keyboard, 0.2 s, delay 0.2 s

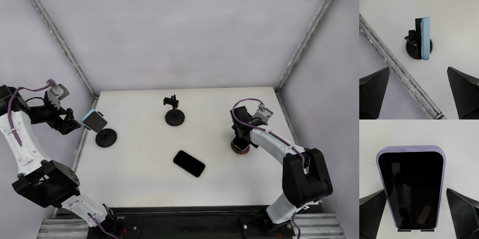R 313 802 465, 55 67 50, 66 2 -75, 91. L -441 608 437, 44 63 64, 77 10 -63, 90. Camera 904, -2 82 57, 100 2 0

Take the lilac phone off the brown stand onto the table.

R> r1 w1
